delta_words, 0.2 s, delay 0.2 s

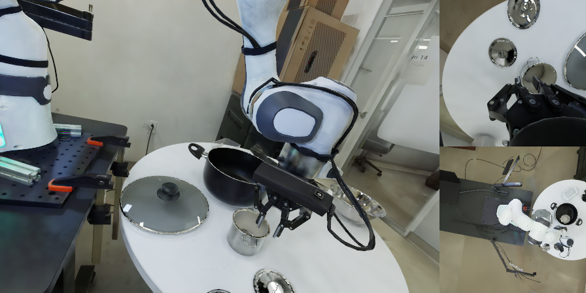R 214 326 400, 0 100 1, -85 -1 53, 37. Camera 411, 11 37 92, 96 -28 0

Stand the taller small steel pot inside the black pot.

R right 7 down 29 away 1 tipaway 0 close 1
